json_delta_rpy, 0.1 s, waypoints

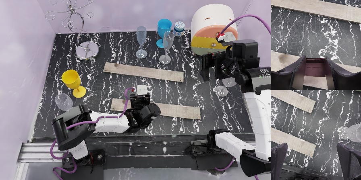R 243 -277 306, 74 12 -66, 16 -99 0, 91. L 250 16 89, 95 -4 -32, -3 -100 3, 36. Camera -174 47 962, 47 -1 -88, -8 -100 -3

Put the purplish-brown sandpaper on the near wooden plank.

{"right": {"position": {"x": 0.3, "y": 0.2, "z": 0.2}, "rotation": {"roll": 0.3, "pitch": -0.3, "yaw": -0.4}, "grip": 1.00}, "left": {"position": {"x": -3.6, "y": 13.6, "z": -26.4}, "rotation": {"roll": 3.2, "pitch": 0.4, "yaw": 1.8}, "grip": 0.00}}
